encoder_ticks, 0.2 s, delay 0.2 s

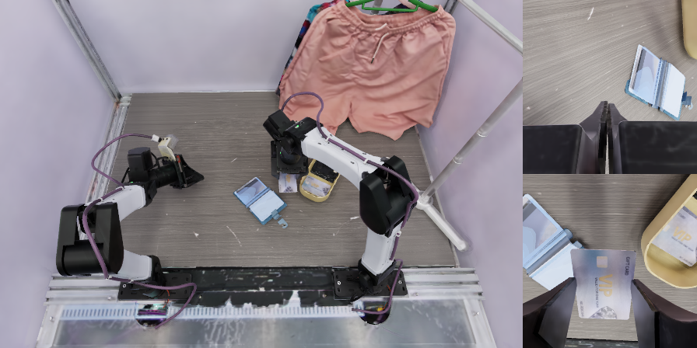R joints 37 105 87 -56 10 35, 305 -83 108, 30 3 -95, 2 -100 -2, 53. L joints 3 82 32 11 46 -11, 318 193 87, 58 -69 -44, -39 -70 59, 0. Camera -175 -11 949, 50 1 -87, -1 -100 -2
2469,3246,3033,1408,2160,2449,53,2083,2980,2412,2174,2566,1926,0

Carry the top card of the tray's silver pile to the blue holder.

2528,3341,3132,1302,2234,2803,50,2083,2980,2412,2174,2566,1926,0
